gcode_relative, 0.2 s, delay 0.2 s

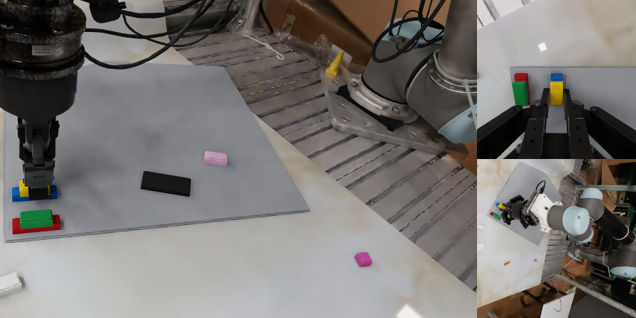R 657 -86 27, 0 1 -100, -39 -92 -1, 21. Camera 833 290 427, -65 -45 -61, -70 67 25

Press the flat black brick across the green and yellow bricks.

G91 G1 X-8.8 Y3.6 Z7.1 A-0.3 B0.0 C-1.5 S45.5
